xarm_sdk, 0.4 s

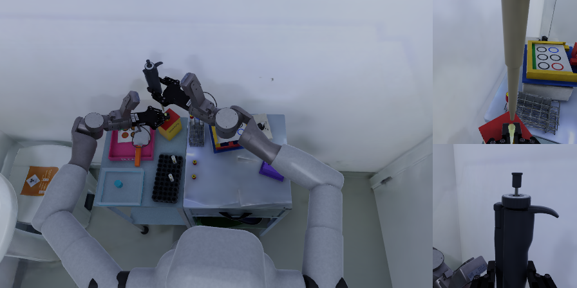R 577 198 338, 49 87 1, 87 -49 1, 38. L 583 192 127, 32 -88 -34, -94 -35 0, 4. Camera 30 -1 1134, 40 1 -92, 2 -100 0
right.set_servo_cartesian([576.8, 197.6, 337.7, 54.0, -89.4, -173.6])
right.set_gripper_position(455)
left.set_servo_cartesian([583.5, 191.9, 127.4, 179.4, -69.9, -69.1])
left.set_gripper_position(52)

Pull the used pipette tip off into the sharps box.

right.set_servo_cartesian([577.3, 197.2, 337.7, 60.2, -89.4, -179.9])
right.set_gripper_position(0)
left.set_gripper_position(285)
